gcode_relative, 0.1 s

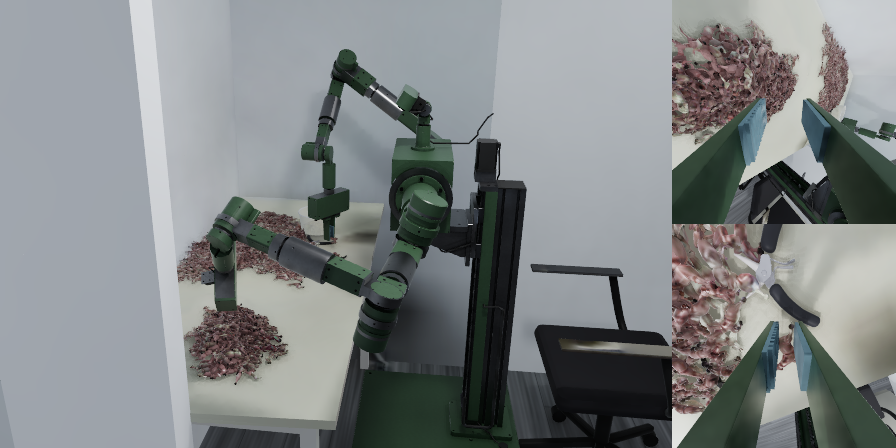R 300 -206 40, 0 0 -100, -59 -81 0, 14. L 425 499 171, 19 -68 -71, 18 -68 71, 34. Camera -1 1768 811, 13 -93 -34, -99 -14 0

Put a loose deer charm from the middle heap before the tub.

T1 G91 G1 X-9.6 Y-20.8 Z4.3 A-0.2 B0.2 C-8.7 S0.0
